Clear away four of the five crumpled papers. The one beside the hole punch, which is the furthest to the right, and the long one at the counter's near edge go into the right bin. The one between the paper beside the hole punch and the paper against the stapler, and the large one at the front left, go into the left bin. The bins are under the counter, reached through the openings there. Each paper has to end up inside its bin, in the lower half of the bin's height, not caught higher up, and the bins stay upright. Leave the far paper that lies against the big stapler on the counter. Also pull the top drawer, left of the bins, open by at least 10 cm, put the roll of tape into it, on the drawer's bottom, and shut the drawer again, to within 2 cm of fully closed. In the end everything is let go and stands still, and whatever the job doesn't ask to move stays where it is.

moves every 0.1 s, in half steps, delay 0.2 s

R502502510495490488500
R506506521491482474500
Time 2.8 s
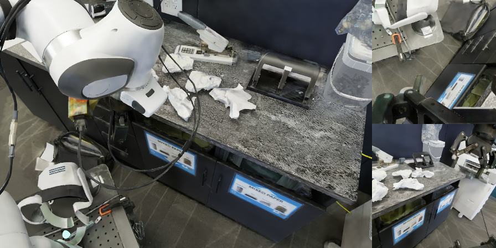C553 R450627345465593510480482596088e389543255

R508508533487474463500
R510506540484468457500
R510502543484468457500
R515502544483470456500
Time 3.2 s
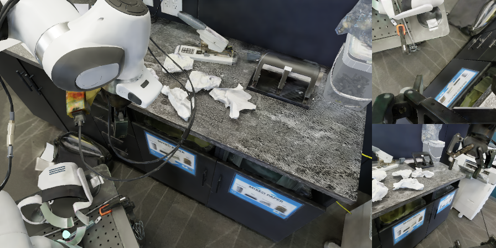C553 R450628347474597504470488595088e389543256

R518502547484472457500
R518502550484472457500
R518500553484470457500
R518500553483470459500
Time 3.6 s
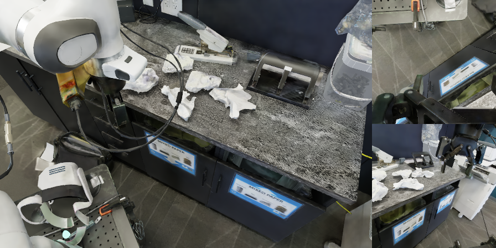C553 R451630353499600493452506587088e388543259

R520500554483470459500
R521498555483470459500
R525498556483470459500
R527498558483470459500
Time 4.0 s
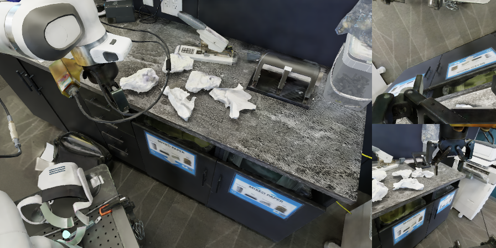C553 R452631359522596485441525576088e388542262

R530496557484470460495
R533496560483470462495
R533496560483470462492
R533496563483470462495
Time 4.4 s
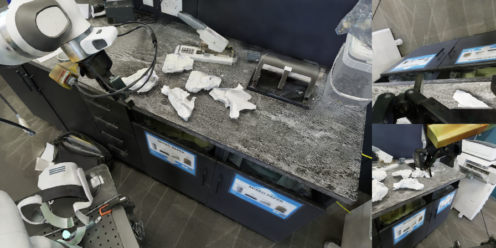C553 R455631366544588482436545562083e390541267

R529498565483468464492
R523500568483468464500
R518502571485468466493
R512502571483468467500
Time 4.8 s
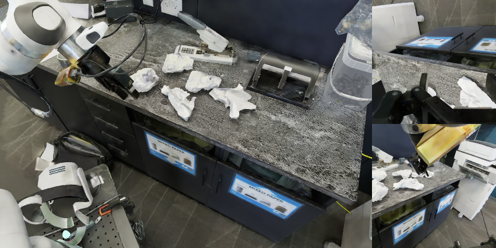C553 R458631372562577482437561547075e393541273

R503504574482468466491
R495506573481468467500
R482510579481468467492
R471516583481468470500
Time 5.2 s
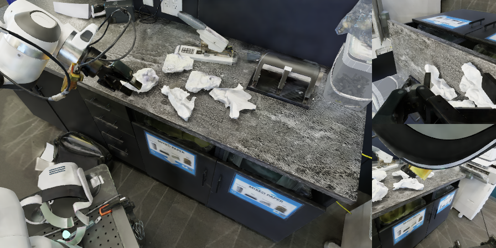C553 R459632382579560490444579525064e401541281

R458524588481470473493
R450532589481470479500
R456532576488478487500
R451538569488480490496
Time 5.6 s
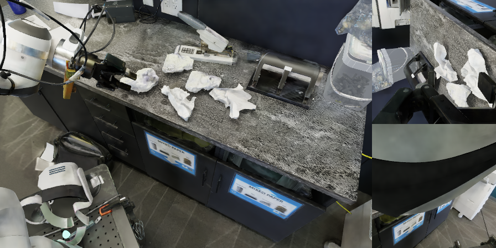C553 R454634392590544500456590506055e414543292

R448536566489482488495
R443536567487480484500
R435542566488478487495
R432546563486478488500
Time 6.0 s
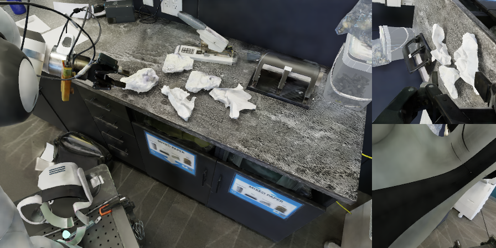C553 R446639401592539508462592494051e424549304

R433546559486480488500
R454532547489486491500
R454532545489486491500
R451536545488484492500
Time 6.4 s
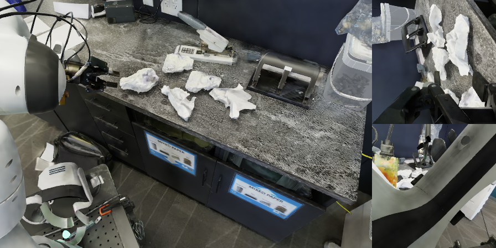C553 R436646408592536516466593486046e426554313

R443540548488482492500
R453530539491486492500
R452536538492486493491
R449540538491486495491
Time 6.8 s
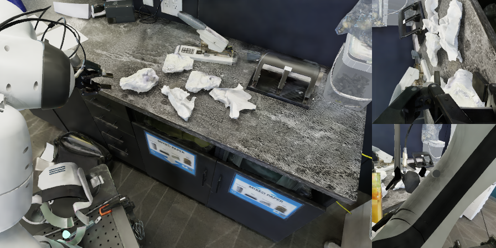C553 R426654413591535524470593478046e425560321

R442546540491484495494
R456534533493488496500
R453538533493488496500
R450542533493486496500
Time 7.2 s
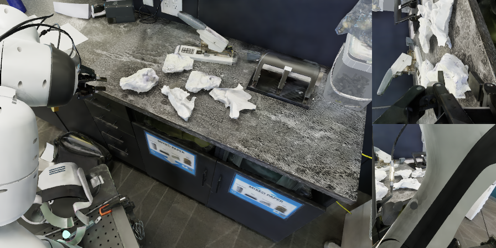C553 R418661416589536530472592473037e423565327

R442550537493484496500
R455538530494488498500
R453544530496488499493
R450548531494488500493
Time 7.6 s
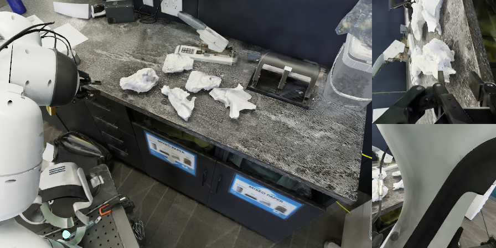C553 R411668419587537534474591469037e421570331

R442556534494484500500
R451546532494486500500
R450550531494486500500
R447554531495486503500
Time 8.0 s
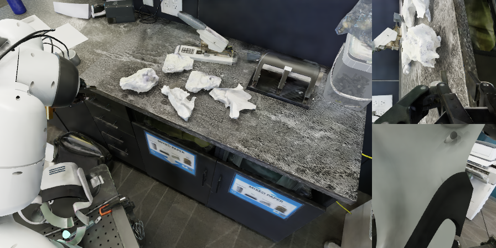C553 R403675420584538538475590465030e418575335

R440562533495484503500
R451548529496486502500
R450552528496486502500
R445558527496486505500
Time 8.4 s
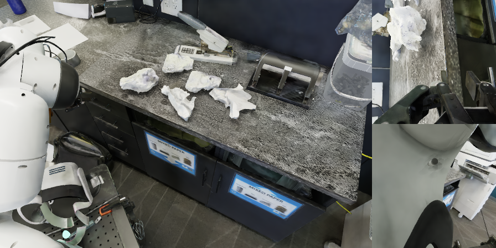C553 R394685422580542543475589461030e415581339

R441562528496486505500
R451552526496488505500
R457546526497490503500
R463540524497490503500
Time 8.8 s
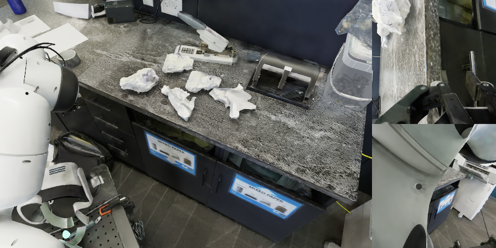C553 R387692423576545546475587458030e412585341

R466534524499490502500
R470530522499490502500
R475524520499492502500
R479520521500492500500
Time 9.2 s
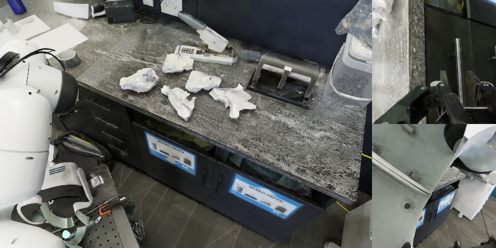C553 R382699424574547548474586455030e410589343

R482516521500494500500
R483514520500494500500
R483514520498494499500
R483512520500494500500
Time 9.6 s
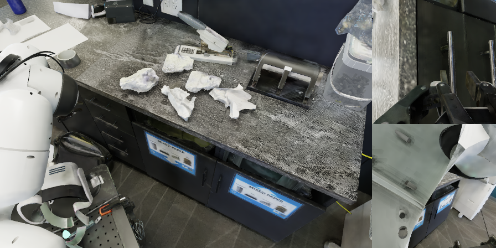C553 R379703424572549550474585454030e409592344

R486508519501494498500
R491504519
R494502519
R496500517
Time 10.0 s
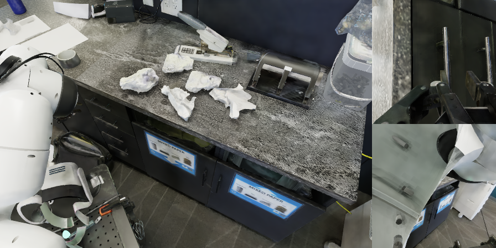C553 R377704424571549550474585453030e408593345

R496498517
R496498517
R497498516
R496498510
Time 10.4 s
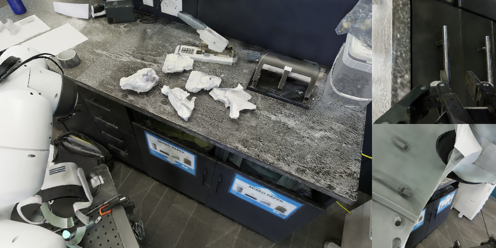C553 R377705425571549551474585454030e408593345

R498498506
hold
hold
hold
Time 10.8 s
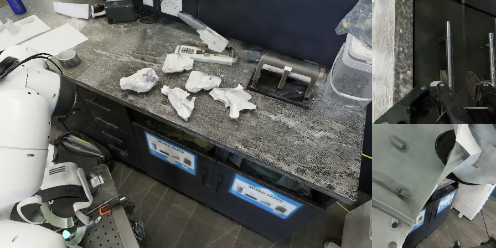C553 R377704427571548552476585454030e407594345

hold
R522516514
R543530529
R563544541
R557540536
R557544536
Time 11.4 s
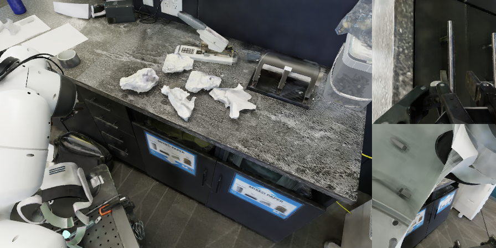C553 R381707430571547553477586454030e408595345

R557546538
R547538535
R540534530
R533530523
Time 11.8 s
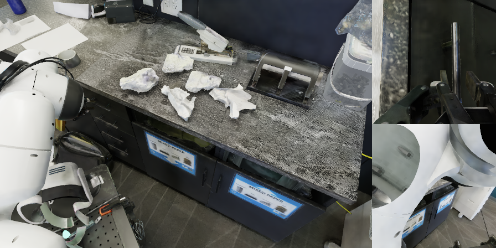C553 R389712435571547553477586454030e410598346

R521522515
R513516509
R507510504497502503470
R503508500497500503470
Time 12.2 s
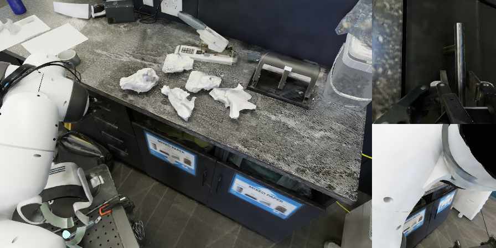C553 R394716439571547552477586454030e411601347

R501506498497500503474
R503502500499502502483
R504498501499502502487
R504498501499502502487
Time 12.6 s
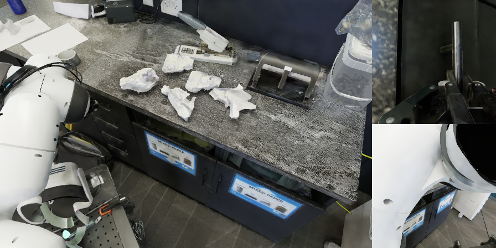C553 R394717439571548552477585453013e412601347

R504498501499502502487
R504498501
R504500501
R504498501
R504498501
R489494482495502503490
R476492463489502506490
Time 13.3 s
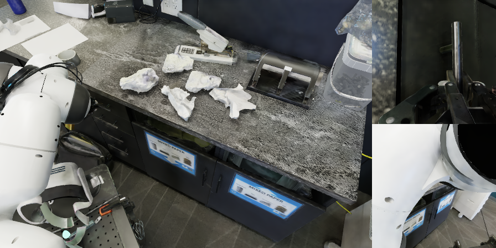C553 R394717439570549552476585453013e412601347

R463492436478500513490
R448492410468500515490
R446492406470498516490
R440492392467496517490
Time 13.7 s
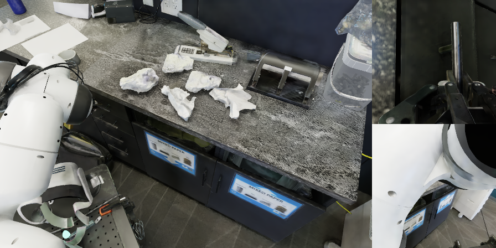C553 R393717437570554548473581449013e414601347

R436492384466496518490
R440492392469496518490
R438490388467494519490
R435490386467494519490
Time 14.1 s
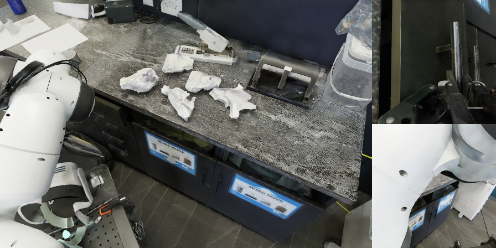C553 R387718425565567536465568436014e417597346

R441490397470494516490
R443490395470494516490
R444490399471494515490
R448488405474496515490
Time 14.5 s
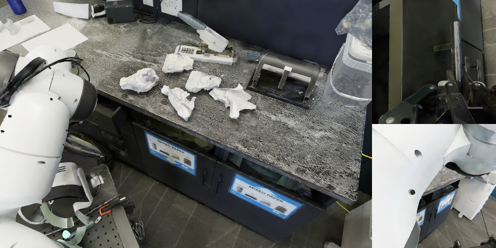C553 R382718416559576527461556427013e420594344

R451488413477496514490
R454488421484496510490
R461488429489496506490
R463488436495496503490
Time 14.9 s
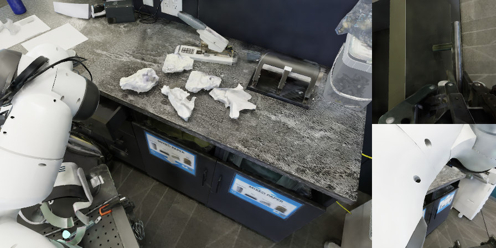C553 R377718407554583517457544421013e422592343

R464488440
R466488442
R464488440
R464488440
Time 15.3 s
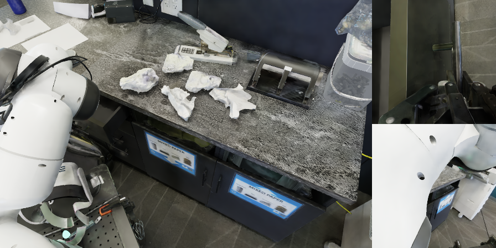C553 R376718404553583516458542419013e422591343

R467488443
R469488447
R472488452
R474488457
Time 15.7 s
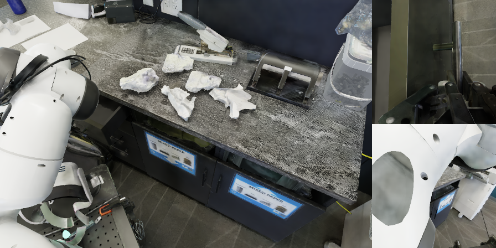C553 R375718402553583516459542419013e422591343

R476488458
R474488459
R474488459
R474488459
R474488459
R489494480499500502523
R500500500500500500523
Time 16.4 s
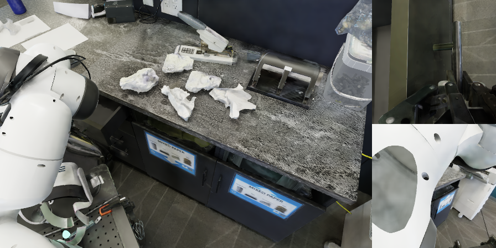C553 R374718401553583516459542419013e422591343

R477462496500504503522
R462422491502508504513
R457404497504518511500
R460398500508526518500
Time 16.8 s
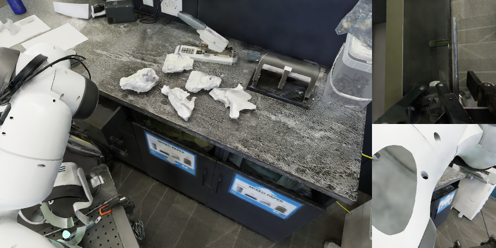C553 R371717402550585515456540420036e422589342

R473410498509534523500
R481426494508540528500
R485438495509542529500
R483442498509544529500
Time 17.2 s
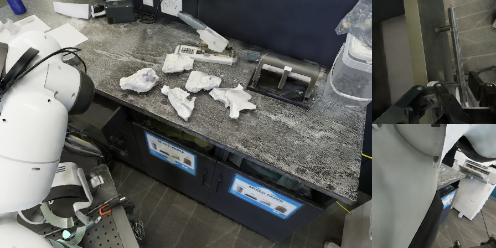C553 R365702406540591512441536427036e424583339

R483440514513544527500
R481438528516544527500
R487440542519540521500
R491446550520536517500
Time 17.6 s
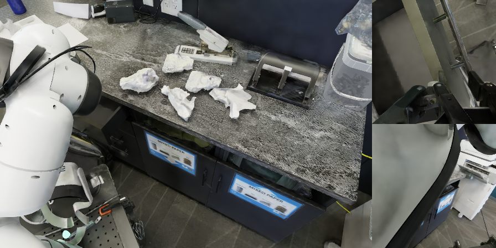C553 R362693412526596512423528443036e429579336

R494454550518532513500
R495458551519528511500
R497460556519528509500
R500462561520528507500
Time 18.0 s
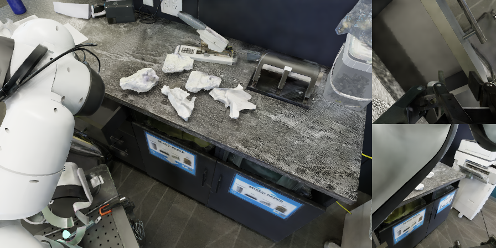C553 R362685423519597518414525455036e431578335

R500476540516522503500
R499476544516520503500
R497476550519522503500
R498470564521524503500
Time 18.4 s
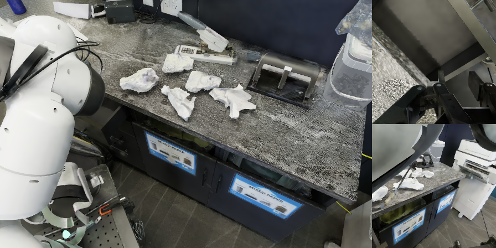C553 R363679433514596524408522466036e431578335

R496478547517518499500
R495478551517518502500
R493478557517520504500
R495474570520522507500
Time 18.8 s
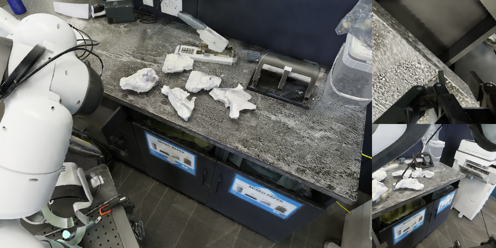C553 R364674444511594532405520476036e430578335

R492486552516518503500
R490490555515518507500
R486494562514518512500
R487496570514516515500
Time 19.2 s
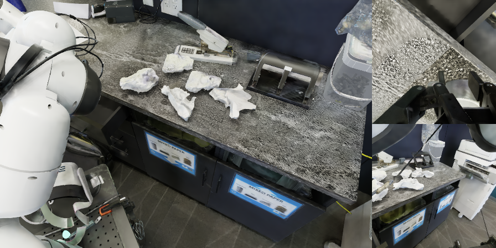C553 R366668454510592539403517485036e428579336

R486504556511514512500
R482510551507512514505
R479514543505510512505
R479514540502508513500
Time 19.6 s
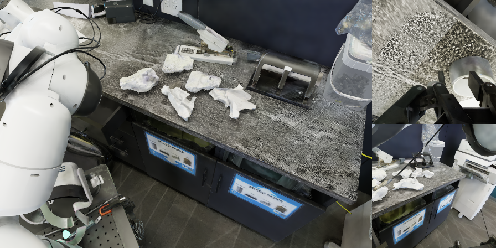C553 R368665463506590544401512490037e428582338

R477516533502506510500
R475516526501506508500
R473518519499504507500
R471518515499502507500
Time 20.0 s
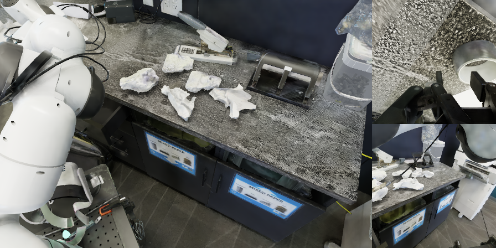C553 R369664470502588547400506494041e428586340

R473518513498500506500
R472518511498500506500
R474518509498500506500
R470518501
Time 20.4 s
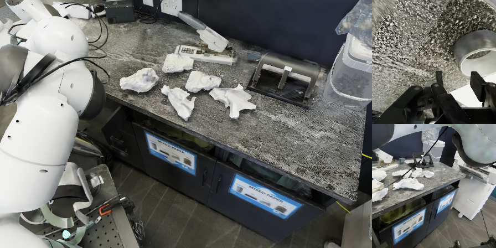C553 R369663475500588548400502496041e427589341

R469518497
R467520490
R465518488
R466520487
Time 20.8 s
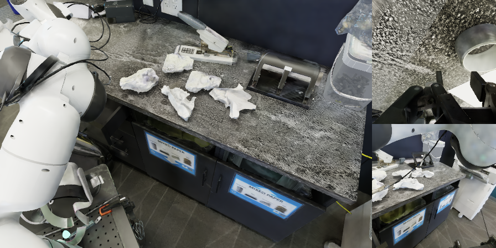C553 R370663477499587549400501496041e427590342

R469520487
R475516489
R484510494
R494504498
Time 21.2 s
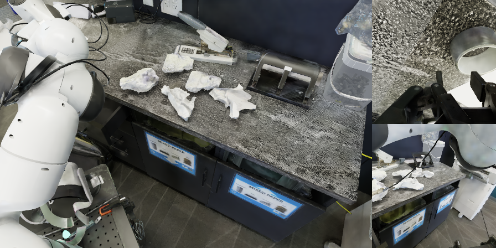C553 R367665476498588548400500496041e426590342

hold
R506500500
R506500500
R504500498
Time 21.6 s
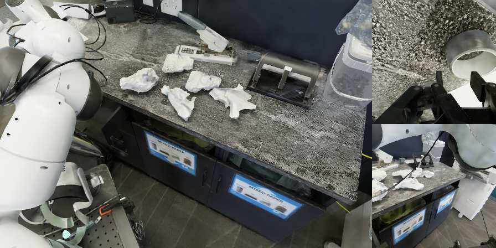C553 R365666475498588547400500495041e424590343

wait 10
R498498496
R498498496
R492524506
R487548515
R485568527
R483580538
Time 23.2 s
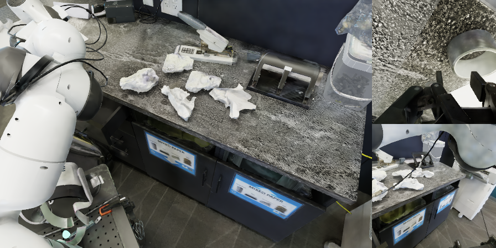C553 R366666475498588547400500496041e424591343

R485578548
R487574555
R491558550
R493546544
